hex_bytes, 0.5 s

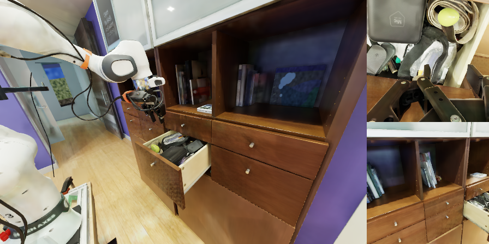R -147 207 576, 12 98 15, -84 2 53, 53. Camera 188, -3 36 93, 100 8 0

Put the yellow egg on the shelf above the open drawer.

86A8488DF8A28FAC2564D
